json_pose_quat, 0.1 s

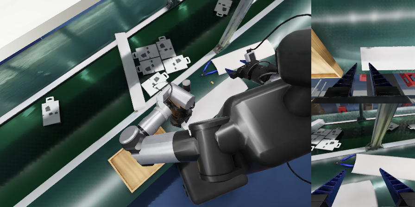R 334 -213 97, 79 14 -60, 16 -99 -2, 103. L 136 168 26, -25 -8 -97, 31 -95 0, 38. Camera 6 374 1004, 28 -11 -95, -35 -94 0
{"right": {"position": [0.334, -0.213, 0.097], "rotation": [0.044, -0.891, -0.068, -0.447], "gripper": 0.103}, "left": {"position": [0.136, 0.168, 0.026], "rotation": [0.021, 0.979, 0.153, -0.130], "gripper": 0.038}}

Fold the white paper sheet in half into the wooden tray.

{"left": {"position": [0.136, 0.168, 0.021], "rotation": [0.020, 0.979, 0.154, -0.130]}}
